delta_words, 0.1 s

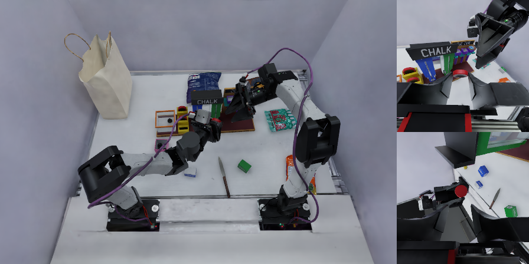R 122 706 478, -88 47 -9, 47 88 2, 59. L 63 733 462, 48 1 88, 85 -25 -46, 39. Camera 954, 0 87 49, 100 0 0

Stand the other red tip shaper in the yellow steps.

R right 4 up 1 near 3 tipnear 1 ccw 1 L left 33 down 28 away 19 tipnear 3 ccw 8 tipleft 7 close 13
